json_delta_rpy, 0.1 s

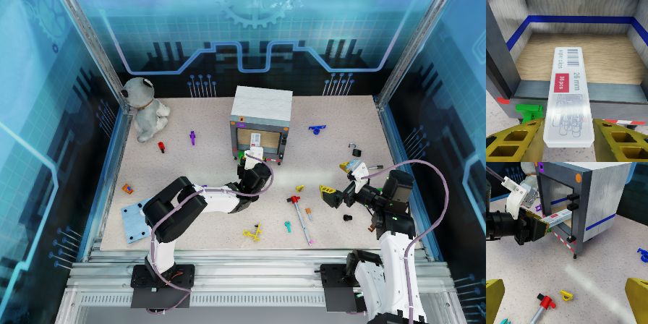R 244 -227 224, 68 66 -31, 70 -72 1, 93. L 384 6 108, 93 -9 -36, -10 -100 0, 35. Camera -151 34 984, 51 1 -86, 0 -100 -1

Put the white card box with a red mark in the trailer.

{"left": {"position": {"x": 3.1, "y": -0.2, "z": -0.4}, "rotation": {"roll": -0.2, "pitch": -0.2, "yaw": -0.1}, "grip": 0.32}}
